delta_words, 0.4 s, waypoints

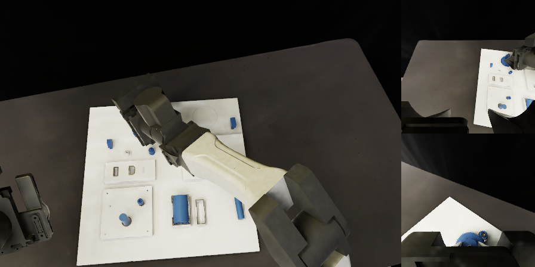R -141 716 383, -55 55 63, 74 -1 67, 30. L -291 544 121, -18 70 69, 97 1 24, 74. Camera 754, 0 89 45, 100 1 0

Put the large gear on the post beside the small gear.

R left 2 down 7 away 1 tipnear 1 tipright 1 close 30 L open 1
